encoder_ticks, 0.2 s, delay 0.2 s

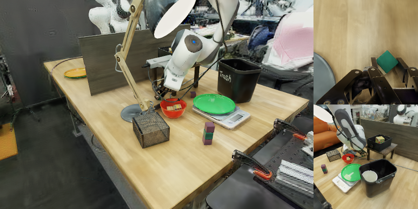R joints -4 48 5 -101 -135 176 -47, 667 61 23, 58 -2 -82, -3 -100 0, 34. Camera 29 567 434, 69 -53 -49, -61 -79 -2
2006,2591,2101,902,509,4046,1511,34

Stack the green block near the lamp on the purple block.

1993,2495,2115,783,497,4002,1552,0
